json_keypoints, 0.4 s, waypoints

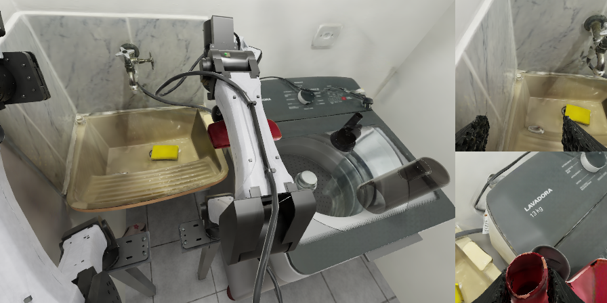R 255 -256 493, 56 -59 -59, -71 -70 3, 28. L 209 181 581, 88 8 -47, 9 -100 0, 54. Camera -185 -32 820, 57 -29 -77, -29 -95 14
{"right": {"points": [188.4, -185.0, 563.1, 272.3, -238.8, 492.1, 238.1, -272.6, 493.5]}, "left": {"points": [103.9, 171.2, 638.0, 212.3, 143.7, 580.9, 206.0, 217.4, 581.3]}}

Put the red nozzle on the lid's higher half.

{"right": {"points": [189.8, -306.1, 543.7, 216.3, -405.5, 481.1, 196.7, -409.3, 482.0]}, "left": {"points": [103.9, 171.2, 637.9, 212.3, 143.2, 580.9, 205.9, 218.0, 581.3]}}
